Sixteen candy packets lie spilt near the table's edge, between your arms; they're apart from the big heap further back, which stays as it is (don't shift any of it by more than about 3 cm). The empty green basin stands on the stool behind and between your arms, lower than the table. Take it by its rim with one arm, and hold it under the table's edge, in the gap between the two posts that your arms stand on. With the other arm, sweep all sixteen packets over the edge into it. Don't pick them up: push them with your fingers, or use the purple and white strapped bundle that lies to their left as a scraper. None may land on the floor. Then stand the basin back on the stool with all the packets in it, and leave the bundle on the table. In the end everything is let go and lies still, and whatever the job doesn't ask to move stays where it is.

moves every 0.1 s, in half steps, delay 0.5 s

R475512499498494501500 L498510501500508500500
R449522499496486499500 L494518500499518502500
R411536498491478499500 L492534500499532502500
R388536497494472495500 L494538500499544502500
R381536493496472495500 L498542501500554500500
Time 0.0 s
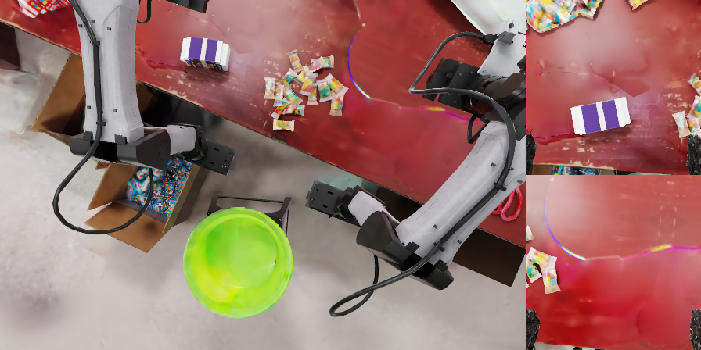C588 R584642294512591541595501469094 L459638341517588545594499465094

R386540491496474495500 L502538499502560499500
R390542490494476495500 L502542501502562499500
R391544487494476495500 L505546503502564499500
R391544479496476493500 L505548503499564498500
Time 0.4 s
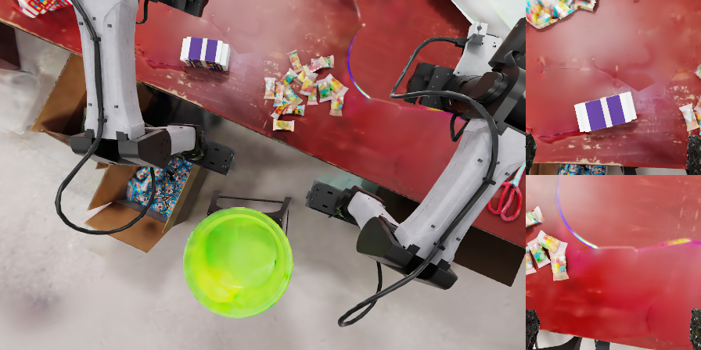C588 R574648295506593536598502479094 L456642340518590541591500460094

R393544472496474495500 L503550503499564498500
R397542465498474494500 L502548501499564498500
R402544459498474494500 L501550498499564496500
R403544450498472494500 L501552496499564496500
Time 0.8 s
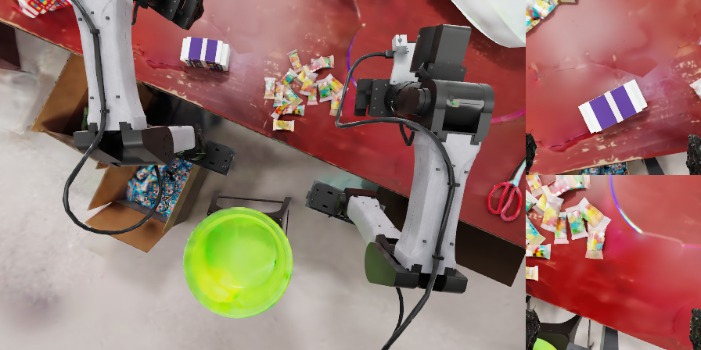C588 R552657293500595530600500502094 L453649340524591534580502440094

R406544445498470494500 L500554494497564497500
R409544436498468494500 L502556493497566497500
R414546430498468492500 L500556492496566495500
R419548420497468490500 L497558490494568495500
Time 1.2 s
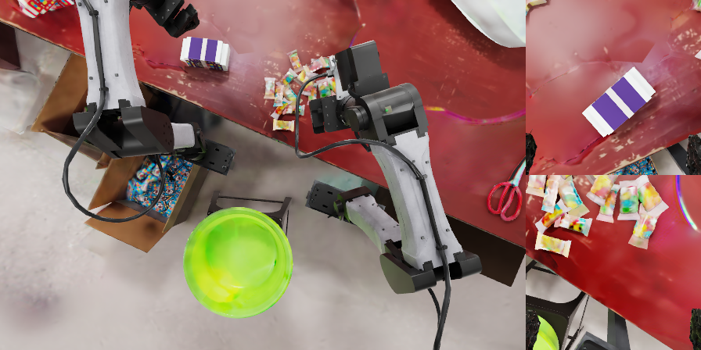C588 R532666287496597523597498524094 L451657341529592525560502420094

R426548416497468490500 L496558489494568495500
R434546407497468490500 L498556486493564496500
R439544404500468492500 L497552482493560496500
R445542398499468490500 L495542483493548498500
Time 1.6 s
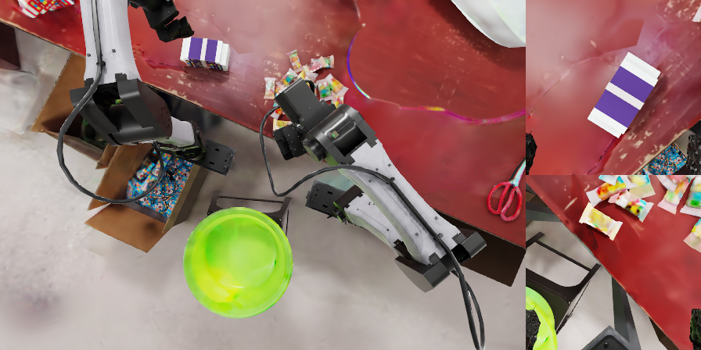C588 R515674276494598519589497546094 L448665341532594514535502406094

R451540394501468489500 L494534481493538498500
R458538390501470489500 L496522480493524498500
R463536388503470491500 L498514480491514497500
R469536386503470491500 L500512481491508497500
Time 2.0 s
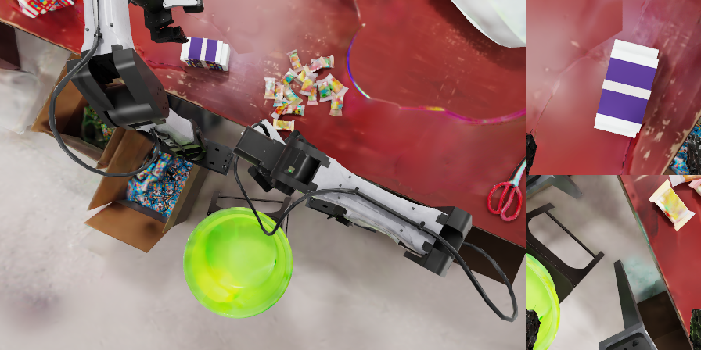C588 R501682260494599514574495567094 L447674342534594503505501400094

R471536385506470492500 L502510480489504497500
R473534385506470494500 L502510480489502497500
R469530384507472496500 L502510480488502495500
R466526383508472500494 L502508480488502495500
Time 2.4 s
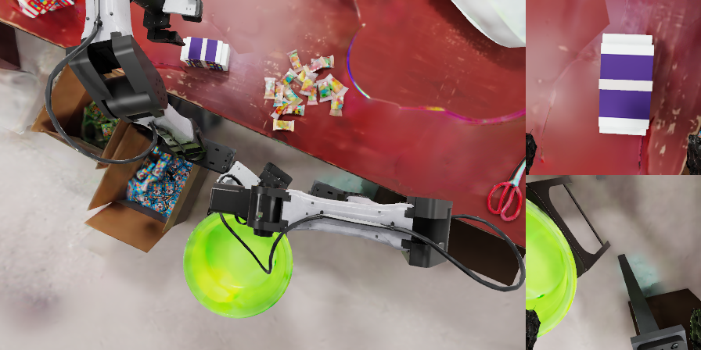C588 R492688240496599511555493583094 L446677343533594498487503401094

R467528380509472501494 L502506480489500497500
R476534380511470501492 L505500482491500497500
R481536383513470500495 L506498486493500498500
R485540383515472502492 L504498493
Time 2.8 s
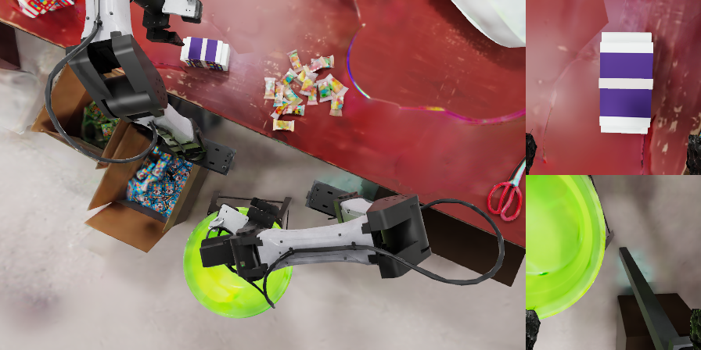C588 R489697219501599511535489593094 L445678343533595498485503401094

R489542384515472502494 L503498497
R496544384518472503491
R501546387520472502494
R503548388521472502490
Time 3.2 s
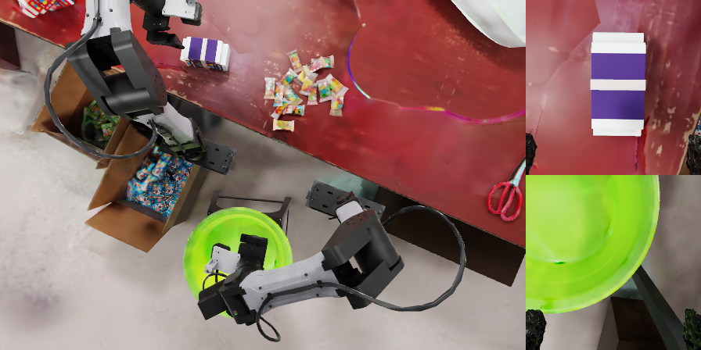C588 R486704198501599514515486598085 L445679341533594494485499401094

R509550393523472501493
R514550404525472501491
R522548416529472497494
R522538441530478497493
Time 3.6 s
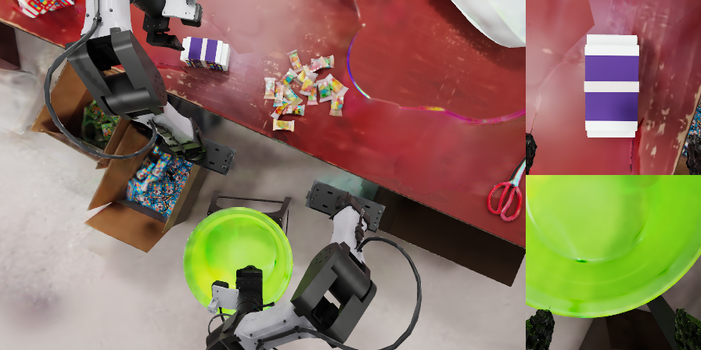C588 R485713177498598519497481598075 L445679340534594492485497401094

R519528461530482497500
R518514490528486496500
R514506506526490496500
R515500522524492497500
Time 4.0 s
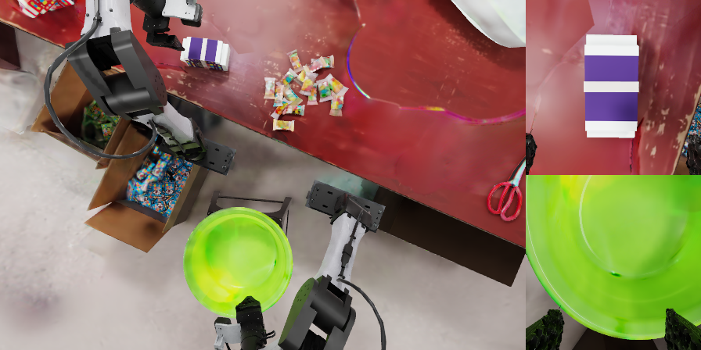C588 R485723154492597522480477595063 L445679340534594492485497401094

R513498527522494497500
R514498531522496495500
R513498529522496495500
R513498527520496496500
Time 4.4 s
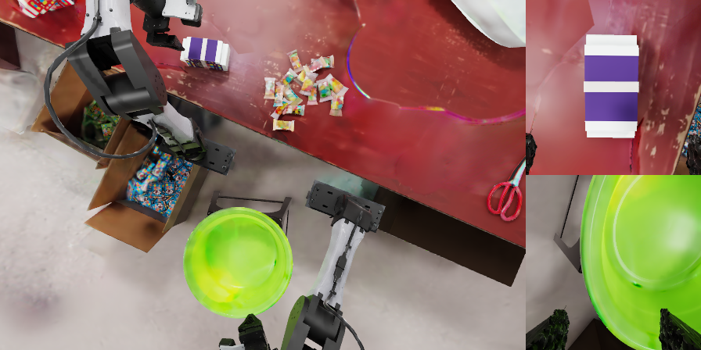C588 R486729142489596525472473592058 L445679340534594492485497401094

R513500527520496496500
R514500525518496497500
R510498520513498496500
R509496514508498498500
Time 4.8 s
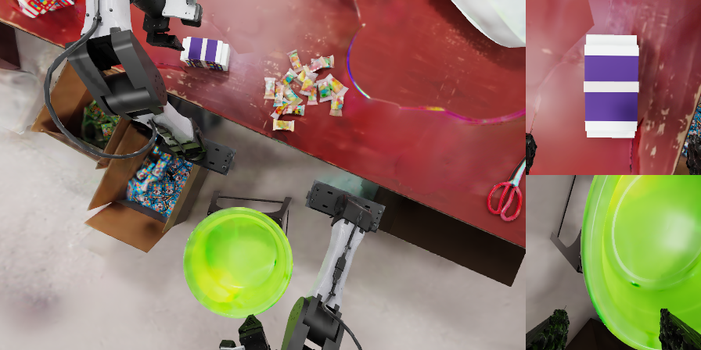C588 R486729141489596527471471591058 L445679340534594492485497401094

R503494510
R502496506
R501498504
hold
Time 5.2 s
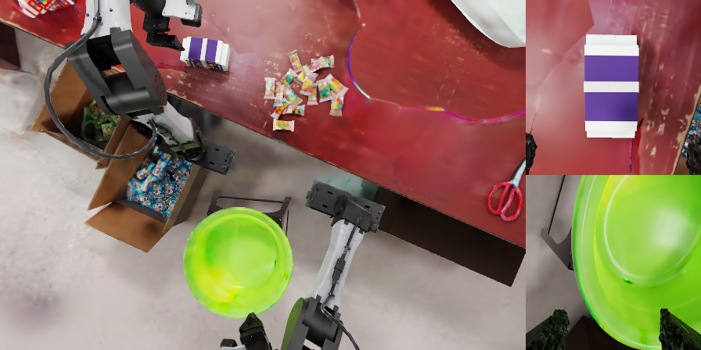C588 R487729143489594532470466589058 L445679340534594492485497401094

hold
hold
hold
hold
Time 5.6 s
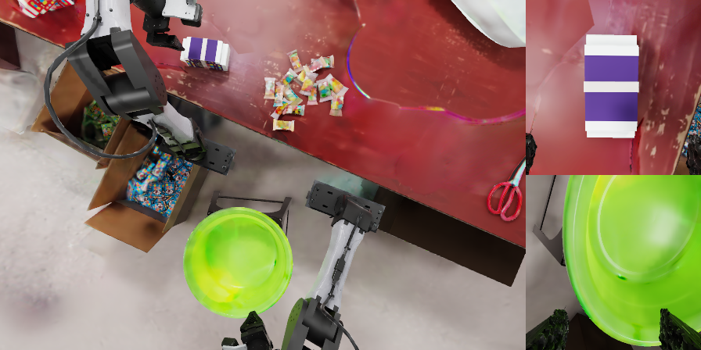C588 R488729144490593534469464588058 L445679340534594492485497401094

R499494496
R496494495
R496494493
R497516490501498502500 L506526498
R497538490505494503500 L510552499
R496564489508490506500 L515582495
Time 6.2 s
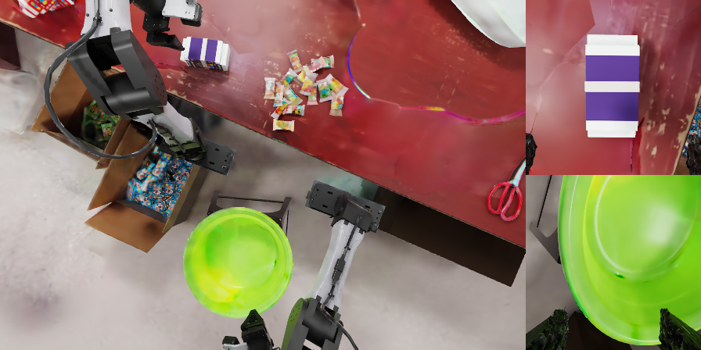C588 R488730146490593536469463588058 L445679340534594492485498401094

R496588487511488507500 L521594494
R496600487512488507500 L521592500
R490598488508490506500 L519586507506498500500
R487586491504492507500 L516578510506498500500
R484574495500494506500 L515568508506498500500
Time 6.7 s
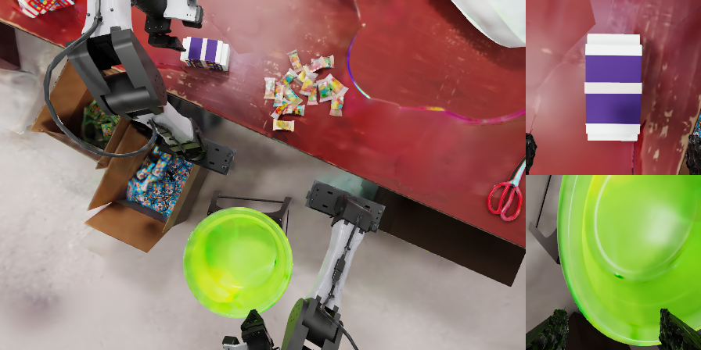C588 R488730146489593536468462587058 L446683340534594492485497401094

R485558492500496506500 L512548507
R486554496 L512542505
R490554501 L511538501
R487552500 L511540496
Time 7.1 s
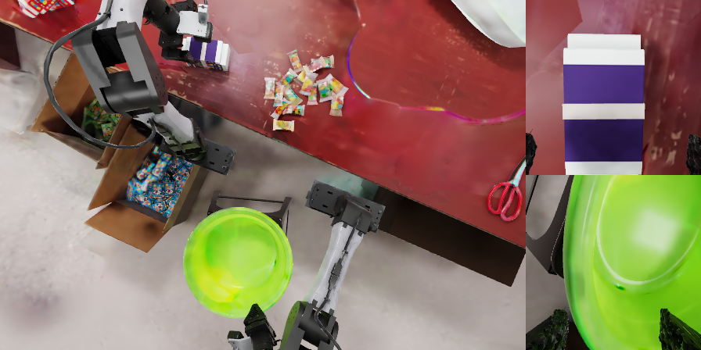C588 R489743146487590542464456582058 L449696338534593491485496401094

R488548502 L512536492
R489548505 L510532493
R492548507 L510530493
R492550509 L510530491
